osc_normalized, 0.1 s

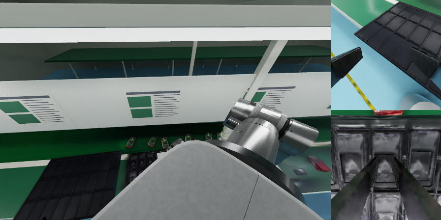R 340 -369 19, 26 -18 -95, -60 -80 -1, 26. L 548 419 98, 73 0 -69, 2 -100 1, 94. Base. Head -45 41. Camera 41 -41 942, 53 -54 -66, -71 -71 0

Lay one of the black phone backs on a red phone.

[-0.006, 0.000, 0.005, 0.001, 0.005, -0.001, 0.28, 0.000, 0.000, 0.000, 0.000, 0.000, 0.000, -1.00, 0.000, 0.000, 0.000, 0.000, 0.000]
